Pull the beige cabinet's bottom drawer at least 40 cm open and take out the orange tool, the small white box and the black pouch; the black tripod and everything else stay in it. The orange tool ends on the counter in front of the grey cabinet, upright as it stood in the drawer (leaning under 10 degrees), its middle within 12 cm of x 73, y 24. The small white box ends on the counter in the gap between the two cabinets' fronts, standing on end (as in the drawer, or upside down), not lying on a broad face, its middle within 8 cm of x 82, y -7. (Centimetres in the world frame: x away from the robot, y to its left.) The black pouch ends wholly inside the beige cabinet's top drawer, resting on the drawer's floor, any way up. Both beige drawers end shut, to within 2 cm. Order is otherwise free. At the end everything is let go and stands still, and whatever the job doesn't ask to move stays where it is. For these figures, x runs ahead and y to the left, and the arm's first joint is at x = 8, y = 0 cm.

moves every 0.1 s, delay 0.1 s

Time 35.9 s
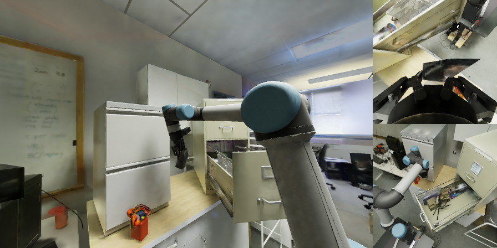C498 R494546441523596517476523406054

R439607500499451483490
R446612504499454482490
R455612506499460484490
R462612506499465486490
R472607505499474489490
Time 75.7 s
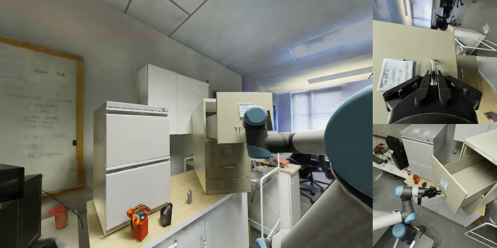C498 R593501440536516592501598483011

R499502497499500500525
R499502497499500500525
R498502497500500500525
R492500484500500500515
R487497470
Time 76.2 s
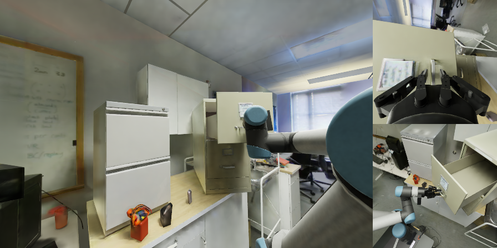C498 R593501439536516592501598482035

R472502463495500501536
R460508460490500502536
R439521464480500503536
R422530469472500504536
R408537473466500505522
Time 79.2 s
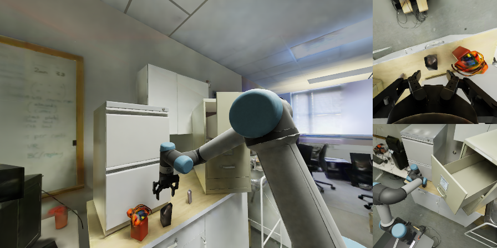C498 R472596435491597522408500461072

R501504501
R501503501
hold
hold
hold
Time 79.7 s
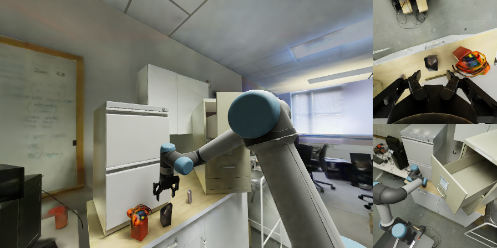C498 R472597436491597521408499462072

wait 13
R498509507501497500500
R497520514502493500500
R496532517502493500500
R496542517501494500500
R496549515501496500500
R496553513
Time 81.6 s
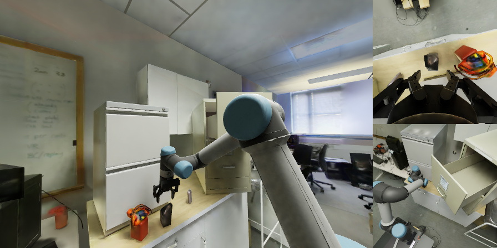C498 R471602439489597522410500457072

R496550511
R497547510
R498542508
R498538507
R499529505
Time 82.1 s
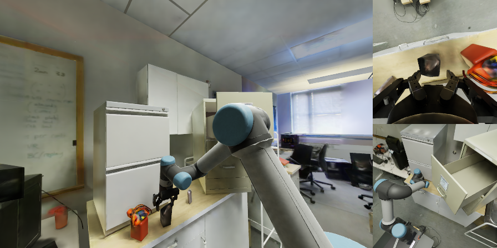C498 R469615442489597523410500456072

R500521503
R501514501
R501510501
R502506500
R501504500
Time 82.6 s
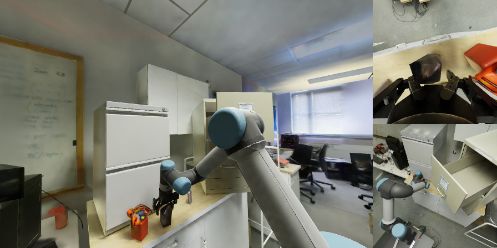C498 R469621443489597523410500456072

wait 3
R500498500
R500498500
R500498500
R500498500
R500498500
R500497500
R500498500
hold
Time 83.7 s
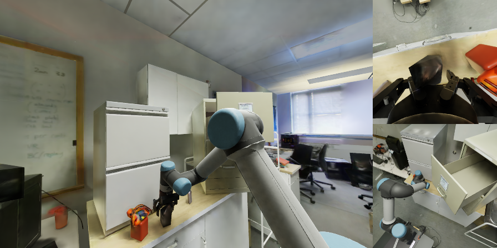C498 R469622443489597522410500456072

hold
hold
hold
R500500500500500500460
R500501500500500500460
R500500500500500500460
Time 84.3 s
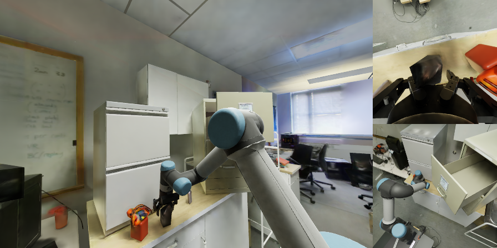C498 R469622443489597522410500456072

hold
R500500500500500500460
R500500500500500500460
R500501500500500500466
R500501500500500500466
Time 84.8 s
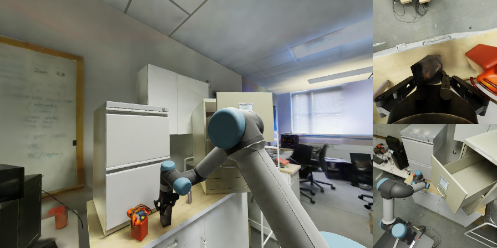C498 R469621443489597522410500456034

R501481498500500500466
R503460496
R505436494500499499490
R507417493501497499490
R510402492502492496490
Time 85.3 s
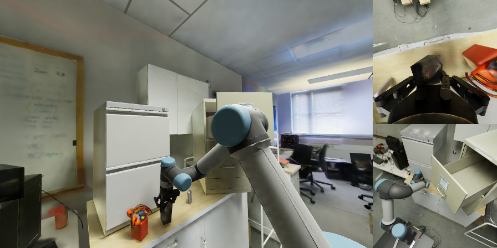C498 R470614442489597522410500456034

R513392492504487494490
R517385492506479490490
R520380492508473487490
R522377493509468485490
R524375493510466483490
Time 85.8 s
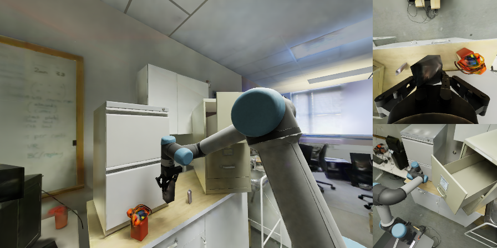C498 R474584440493597525419509442034

R525374496510465482490
R527374499510465482490
R528374505511466482490
R530375509511467482490
R531376515511469482490
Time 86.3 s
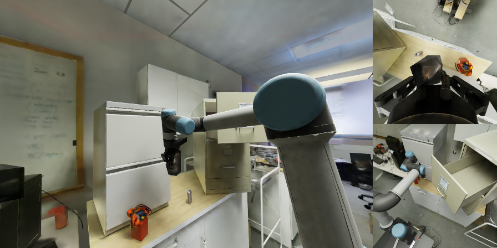C498 R482547440501594533447528420034

R532377520512470482490
R534378526512472482490
R535379530512472483490
R536380534513473483490
R536382537513474483490
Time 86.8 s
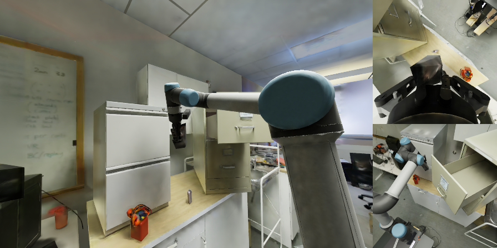C498 R490515445505590544478544413034

R536384539513475483490
R536385541513475482490
R541388542512476482490
R545391542512476482490
R558400542510476482490
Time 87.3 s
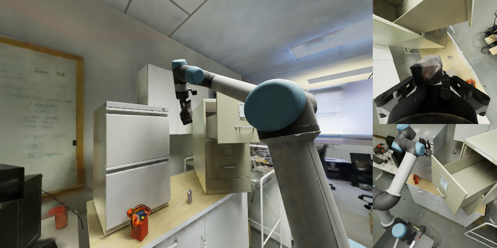C498 R502476458507581558513557419035

R570409542509477482490
R585427540506478483490
R597442538504480483490
R607462534502483484490
R614477531500485485490
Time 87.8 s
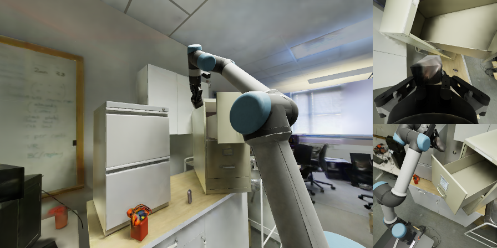C498 R524451470506575566542558430034

R619487527499487486490
R621493525498488487490
R620503522496488488490
R619511520493487488490
R606531512486484491490
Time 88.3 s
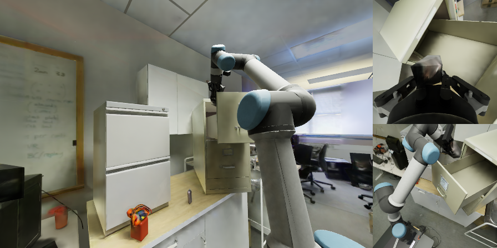C498 R559448479508575565559549436034

R594547504479482493490
R576565495472480496490
R562578488466479498490
R549579485466480499490
R540578485467482500490
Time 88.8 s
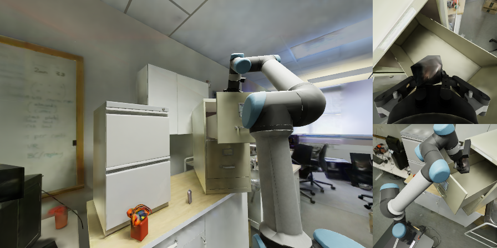C498 R586462480503588548574530440035

R527558489475487501490
R517539492483492501490
R509522496490495501490
R505511499495498501490
R502505500
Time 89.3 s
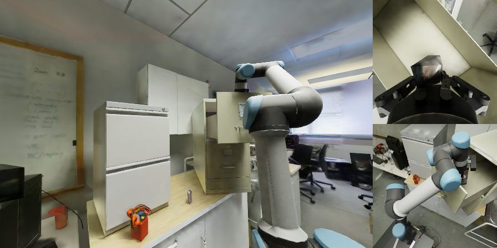C498 R594478477498597525581516444034

R501502501
hold
hold
hold
hold
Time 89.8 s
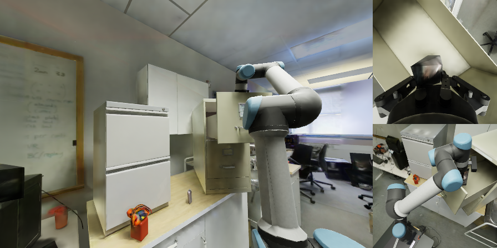C498 R594479477497597524582516444034

hold
R503512491494496501490
R507524483487493503490
R510537474480489505490
R512546469474486507490
R513550465472485508490
R514552464470484509490
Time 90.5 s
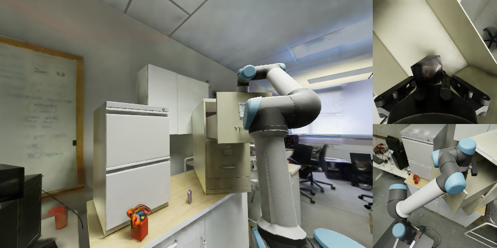C498 R597486472493599510585511449035

R512547469474486506490
R511542474478487504490
R509535481483489500490
R507530487487489497490
R505522492491492497490
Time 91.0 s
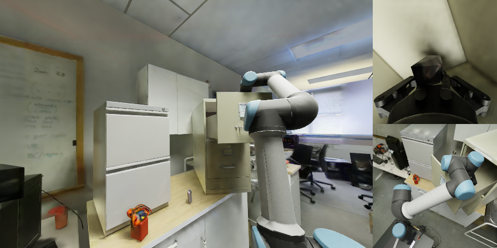C498 R600499463488598484591504460035

R502515496495494498490
R501509498497497499520
R500505499498498499520
R500503499499499500520
R499503499499499500521
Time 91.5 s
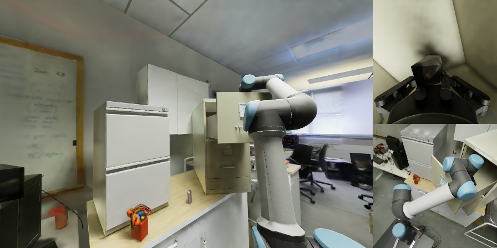C498 R601503462491597478593501464037

R499502499499499500516
R499502499
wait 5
R500485505507500504500
R500470510514499507500
R495447523525492505500
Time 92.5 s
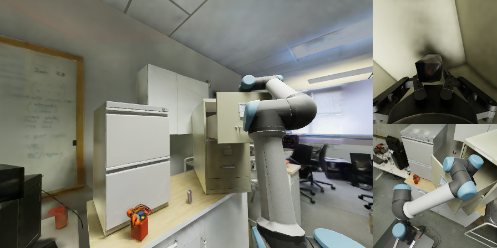C498 R601503462490597478594501465055

R490428534533485500500
R486408538542479495500
R484394537548476490500
R486384525554476488500
R488376512557477488500
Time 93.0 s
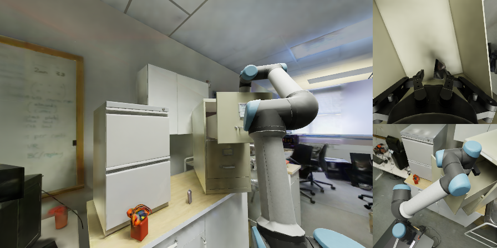C498 R598483472492599510598510482055

R494378485558482490500
R500383462557486492500
R507402434551492496500
R512420413545497499500
R514452403537500500500
